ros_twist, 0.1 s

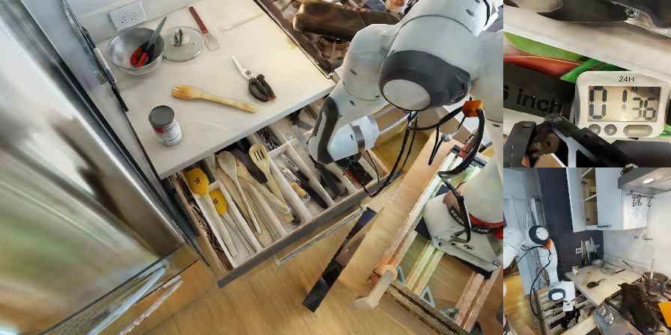R 352 -83 -136, -16 -13 -98, 98 -10 -15, 88. Camera 247 537 880, 28 -34 -90, -77 -63 0

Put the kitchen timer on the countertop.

twist: {linear: {x: 0.002, y: 0.001, z: 0.003}, angular: {x: 0.00, y: 0.00, z: 0.00}}
gripper: {position: 0.048}
